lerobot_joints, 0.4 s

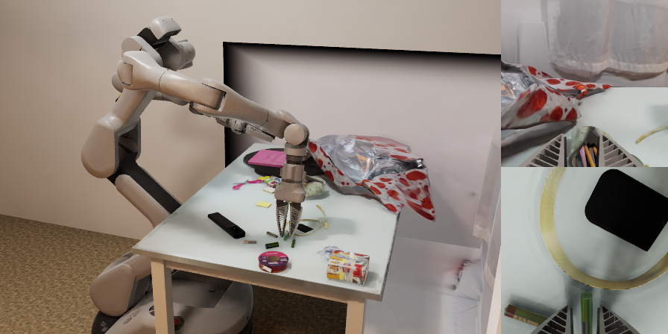R joints 33 -19 -112 -74 14 -57 66, 538 -169 17, -2 -23 -97, 100 -1 -1, 21. L joints 128 -3 -8 -163 -5 17 -5, 342 253 211, 93 -1 -36, -1 -100 1, 26. Camera 975 -1732 845, -32 88 -34, 94 34 0
{"right_j1.pos": 33.3, "right_j2.pos": -19.1, "right_j3.pos": -111.9, "right_j4.pos": -74.2, "right_j5.pos": 14.0, "right_j6.pos": -56.7, "right_j7.pos": 65.5, "right_grip.pos": 17, "left_j1.pos": 127.6, "left_j2.pos": -2.7, "left_j3.pos": -7.6, "left_j4.pos": -163.4, "left_j5.pos": -5.3, "left_j6.pos": 16.6, "left_j7.pos": -5.3, "left_grip.pos": 22}

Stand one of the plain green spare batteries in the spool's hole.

{"right_j1.pos": 32.7, "right_j2.pos": -9.8, "right_j3.pos": -115.1, "right_j4.pos": -66.3, "right_j5.pos": 12.1, "right_j6.pos": -58.9, "right_j7.pos": 68.8, "right_grip.pos": 19, "left_j1.pos": 127.6, "left_j2.pos": -2.7, "left_j3.pos": -7.6, "left_j4.pos": -163.4, "left_j5.pos": -5.3, "left_j6.pos": 16.6, "left_j7.pos": -5.3, "left_grip.pos": 23}
